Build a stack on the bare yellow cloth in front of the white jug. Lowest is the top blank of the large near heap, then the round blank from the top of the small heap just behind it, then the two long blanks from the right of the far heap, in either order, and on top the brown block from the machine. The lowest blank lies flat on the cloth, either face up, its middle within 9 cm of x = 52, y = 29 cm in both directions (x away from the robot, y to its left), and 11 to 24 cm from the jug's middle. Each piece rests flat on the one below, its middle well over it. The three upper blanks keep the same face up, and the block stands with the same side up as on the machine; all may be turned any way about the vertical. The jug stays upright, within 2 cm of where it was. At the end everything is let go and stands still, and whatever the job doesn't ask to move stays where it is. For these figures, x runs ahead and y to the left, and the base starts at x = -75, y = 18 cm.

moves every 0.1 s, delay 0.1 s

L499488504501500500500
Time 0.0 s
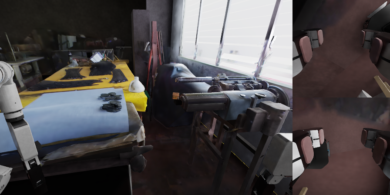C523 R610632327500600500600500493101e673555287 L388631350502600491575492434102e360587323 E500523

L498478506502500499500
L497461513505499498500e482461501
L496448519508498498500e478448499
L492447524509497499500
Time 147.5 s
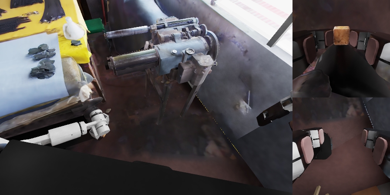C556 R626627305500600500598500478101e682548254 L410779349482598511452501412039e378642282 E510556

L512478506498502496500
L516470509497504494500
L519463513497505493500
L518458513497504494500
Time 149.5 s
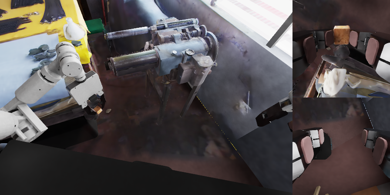C556 R627627307500600500598500478101e683546256 L422692361499600499431499427039e374620313 E510556

L495450504502505499500e557495484
R500503500 L501453501501504498500e585501483
R499506499 L503459500500503497500e553487500
R500508498e501504499 L499462504500504498500
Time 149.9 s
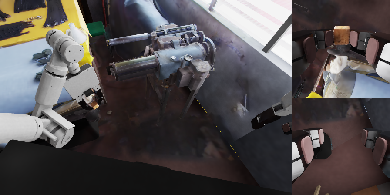C556 R628638303500600500598500479101e686553251 L421685358500600501426500433039e398632306 E510556

R500511500e501508499 L490464513502505500500
R499510501 L483465519502505501500
R500506500 L476467525503504502500
R500503500 L471468529504505503500
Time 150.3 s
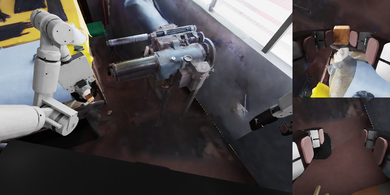C556 R628641303500600500598500479101e686554250 L416671364500600503421501438039e401625314 E510556

R500502500 L468473531504505503500
L467477534505504503500
L469483534505504503500
L471488533504504503500
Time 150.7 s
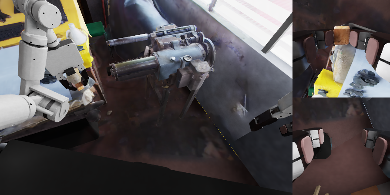C556 R628642303500600500598500479101e686555250 L402661377495599509417501445039e391615321 E510556

L471491535504504503500
L471492537505505503500
L471493538505504503500
L472494539504504503500
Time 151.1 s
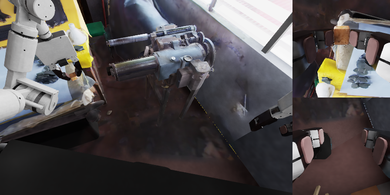C556 R628642303500600500598500479101e686555250 L390657393492598516413501451039e381609324 E510556

L475496538504504503500
L478497537504503502500
L481500539504503502500
L483502542504502502500
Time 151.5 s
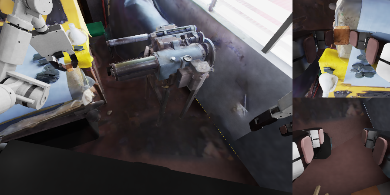C556 R628642303500600500598500479101e686555250 L381656410490597523410501457039e375602326 E510556

L484503541503502502500
L485503540503502501500e492479508
L489503530502502501500e494483506
L491502519
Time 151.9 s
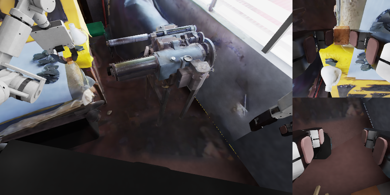C556 R628642303500600500598500479101e686555250 L375658428489595529408502460039e372595328 E510556

L497501510
L499499502
hold
hold
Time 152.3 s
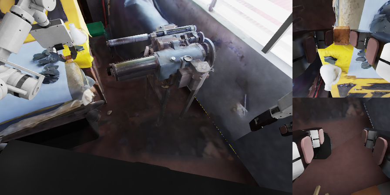C556 R628642303500600500598500479101e686555250 L372658431488595529408501460039e372592330 E510556

hold
B504501500
B509502500
B513504500
B517505500
B518505500
B519505500
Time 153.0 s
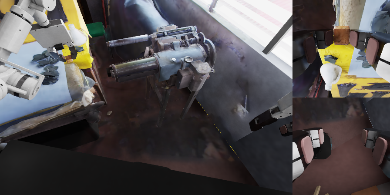C556 R626638306500600500598500479101e684551254 L370654434488595529408501460039e370588332 E510556

B519505500
B519505500
B519505500
B519505500
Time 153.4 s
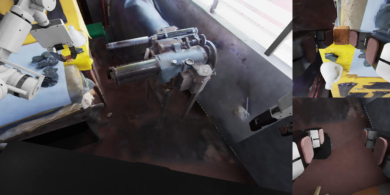C555 R626635301500600500597500477101e683548247 L372651433489595529408501462039e371585331 E510556

B518505500
B518505500
B518505500
B519505500
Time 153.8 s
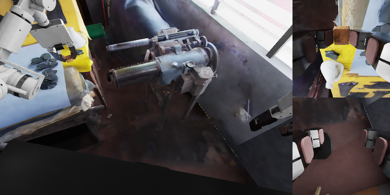C556 R626639306500600500598500478101e684552254 L371655436489595529408501461039e370589334 E510556

B519505500
B519505500
B519506500
B519506500
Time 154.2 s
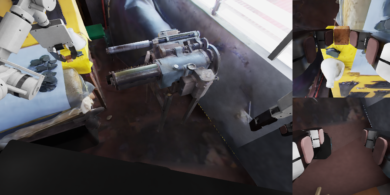C556 R625637307500600500598500478101e683550254 L370653436488595529408501461039e369587334 E510556

B519506500
B519505500
B519505500
B518505500
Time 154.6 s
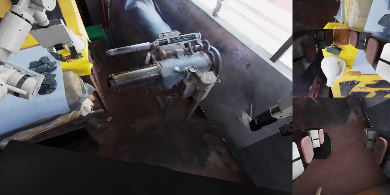C556 R621636309500600500598500479101e679549256 L365652437488595529408501460039e365586335 E510556

B518505500
B518505500
B519505500
B519505500
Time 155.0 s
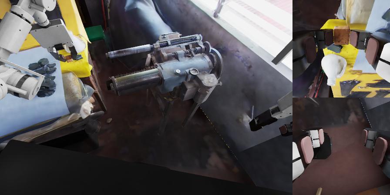C556 R628635309500600500598500479101e687548257 L372651436488595529408501460039e372585335 E510556

B519505500
B519505500
B519505500
B519505500
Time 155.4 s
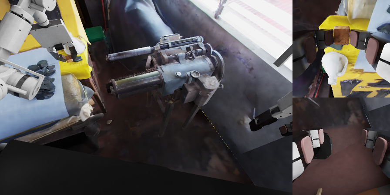C556 R626639306500600500597500478101e683552253 L372656438489595529408501462039e370590336 E510556

B519505500
B518505500
B518505500
B518505500
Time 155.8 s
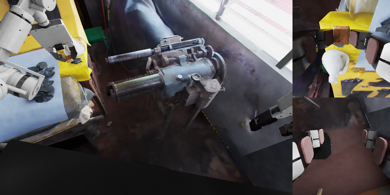C556 R625640300500600500598500478101e682553247 L370656430489595529408501461039e369590329 E510556

B519505500
B519505500
B519505500
B519505500
